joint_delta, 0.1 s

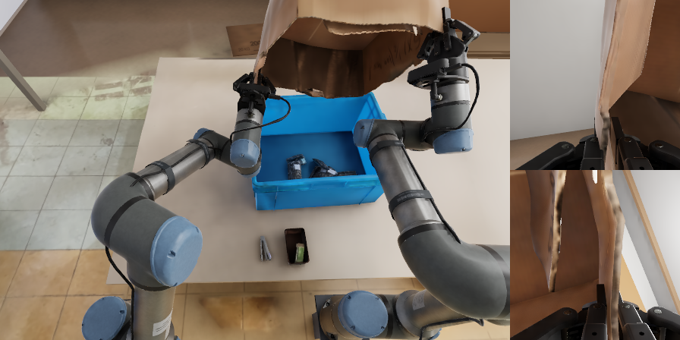R joints -93 -92 -101 43 95 -66, 567 -494 720, 87 4 50, -44 -40 80, 6. L joints -120 -117 -90 35 112 7, 652 -70 494, 98 -14 12, -13 -99 -9, 9. Camera -86 -33 1081, 54 -3 -84, -2 -100 2

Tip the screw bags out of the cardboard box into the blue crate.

R504511586232504481494 L493580474257510392491
